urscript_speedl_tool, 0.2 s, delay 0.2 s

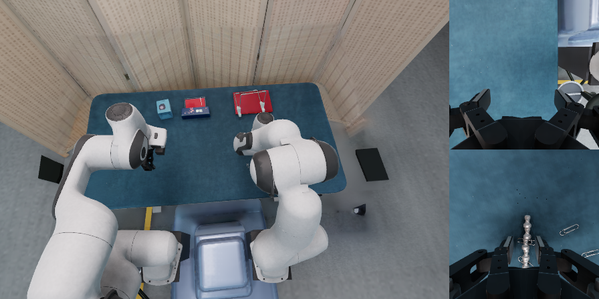R 189 1127 486, 2 100 0, -28 0 -96, 30. L -268 837 325, 1 100 -1, -1 -1 -100, 85. Camera 1149, 1 92 39, 100 -2 0

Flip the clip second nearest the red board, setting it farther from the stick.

speedl(in_tool([-0.001, -0.002, -0.043, -0.02, -0.01, -0.05]), a=5) # right
rq_move(164) # right
speedl(in_tool([0.000, 0.000, 0.000, 0.00, 0.00, 0.00]), a=5) # left
rq_move(0) # left
